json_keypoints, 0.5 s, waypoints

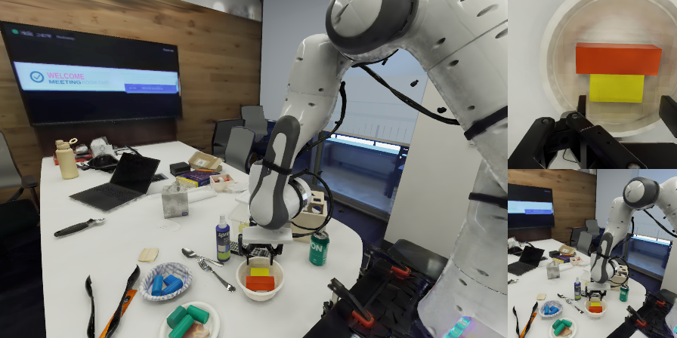R 465 100 77, -1 1 -100, 63 78 1, 72. Camera 43 505 609, 71 -62 -34, -65 -76 3
{"arm": {"points": [465.7, 98.2, 197.1, 436.1, 63.9, 76.8, 493.8, 135.5, 77.4]}}

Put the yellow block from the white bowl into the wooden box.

{"arm": {"points": [461.2, 102.4, 171.0, 432.0, 66.6, 51.1, 490.6, 137.2, 50.8]}}
